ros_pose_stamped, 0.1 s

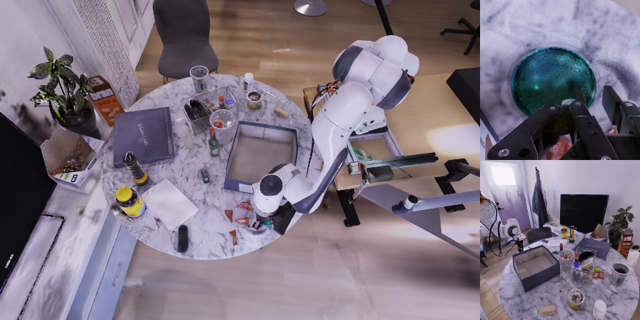R 494 414 26, 1 -3 -100, 64 77 -2, 26. Camera 639 800 1136, -7 -53 -85, -99 13 0
pose: {position: {x: 0.4936, y: 0.4143, z: 0.0260}, orientation: {x: 0.341, y: 0.940, z: -0.013, w: 0.008}}
gripper: {position: 0.0259}

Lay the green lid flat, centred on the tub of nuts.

pose: {position: {x: 0.4950, y: 0.4176, z: 0.0160}, orientation: {x: 0.349, y: 0.937, z: -0.002, w: 0.001}}
gripper: {position: 0.0262}
